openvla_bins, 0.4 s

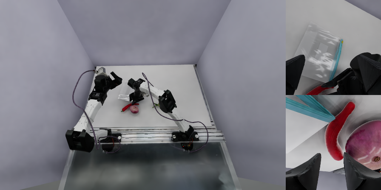R -95 63 997, -18 58 79, 48 76 -44, 38. L -206 -107 860, 16 -59 79, 83 -35 -43, 89. Camera 951, -2 -50 -87

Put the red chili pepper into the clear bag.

124 139 144 128 128 128 109 128 128 128 128 128 128 254
